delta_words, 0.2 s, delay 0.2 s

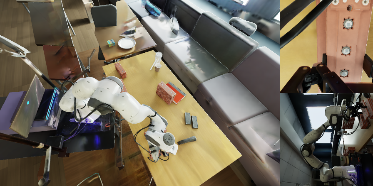R 176 1072 157, 2 100 0, -29 0 96, 61. Camera 1173, 1 84 54, 100 -1 0

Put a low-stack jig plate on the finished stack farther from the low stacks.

R right 6 down 4 near 16 tipleft 1 close 41
